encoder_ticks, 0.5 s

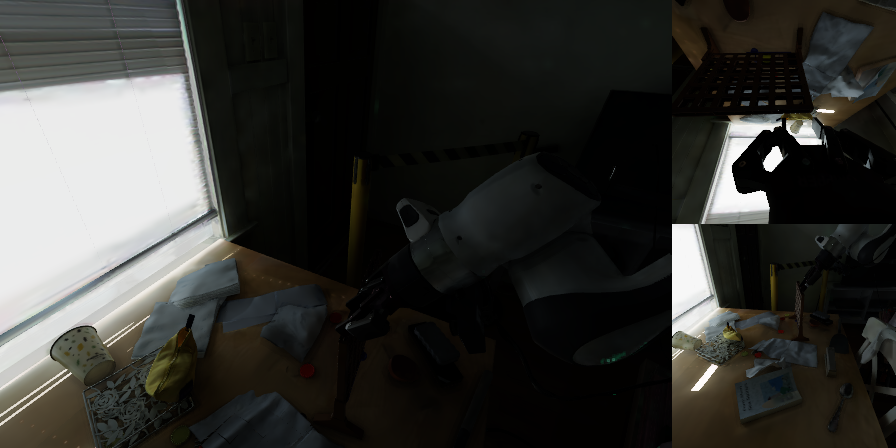R joints -3 -3 33 -144 -18 179 23, 516 317 274, 54 28 -79, -43 90 3, 50. Camera 292 589 668, 58 -61 -54, -72 -70 2
2010,2012,2420,413,1846,4081,2312,50

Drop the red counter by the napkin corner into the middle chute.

2059,2249,2408,848,1857,3552,2481,50
